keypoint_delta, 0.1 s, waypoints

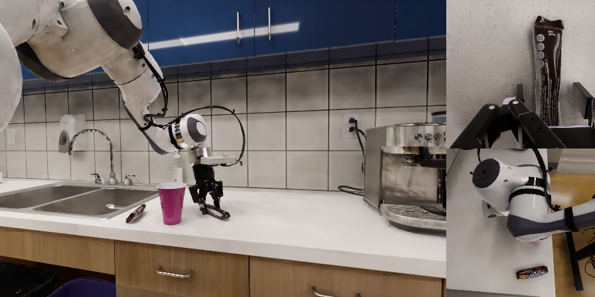R -44 239 750, 20 96 -21, -69 -2 -72, 56. Camera 444, 0 3 100, 100 1 0

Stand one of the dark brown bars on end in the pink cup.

R500500501502499507494501503
